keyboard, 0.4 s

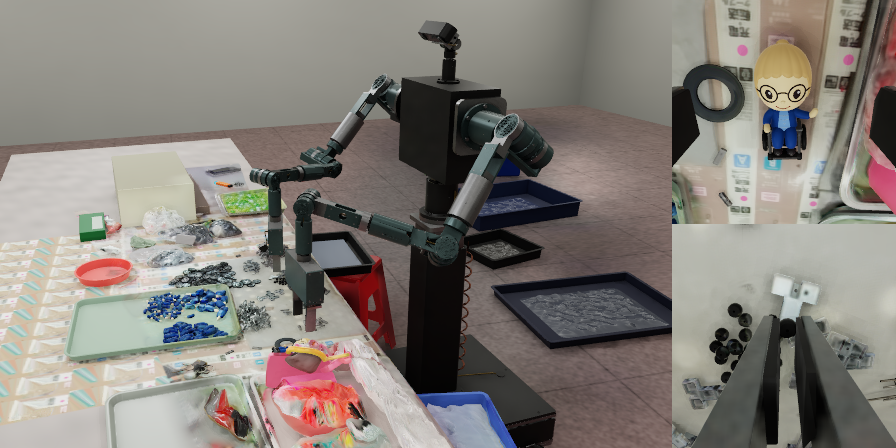R -185 829 1879, 0 100 0, -8 0 100, 6. L -78 763 1423, -1 100 0, 39 0 -92, 79. Camera 871, 0 34 94, 100 0 0

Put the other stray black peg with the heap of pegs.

R> d20 f3 s4 q23 x4
